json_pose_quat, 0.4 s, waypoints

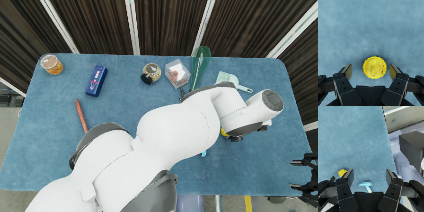R 288 -425 232, 6 25 -97, -97 24 0, 60. L 475 -298 40, 1 0 -100, -100 -10 -1, 70. Camera 240 13 813, 38 2 -93, 9 -100 2
{"right": {"position": [0.288, -0.425, 0.232], "rotation": [0.102, -0.610, 0.782, 0.080], "gripper": 0.060}, "left": {"position": [0.475, -0.298, 0.040], "rotation": [0.003, -0.741, 0.671, -0.005], "gripper": 0.070}}

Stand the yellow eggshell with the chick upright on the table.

{"right": {"rotation": [0.102, -0.609, 0.782, 0.080]}, "left": {"position": [0.468, -0.294, 0.117], "rotation": [0.000, -0.740, 0.672, 0.003]}}
